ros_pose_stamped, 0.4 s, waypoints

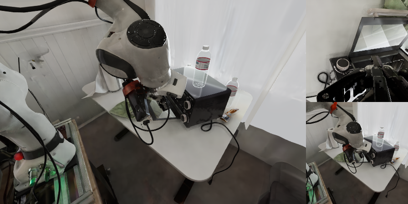R 450 -165 225, 33 36 -87, 15 89 42, 0. Camera 200 -502 567, 42 66 -62, 81 -58 -7
pose: {position: {x: 0.4504, y: -0.1651, z: 0.2254}, orientation: {x: 0.110, y: 0.961, z: 0.204, w: 0.148}}
gripper: {position: 0.0003}

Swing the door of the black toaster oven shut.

pose: {position: {x: 0.4518, y: -0.1734, z: 0.2094}, orientation: {x: 0.114, y: 0.958, z: 0.215, w: 0.154}}
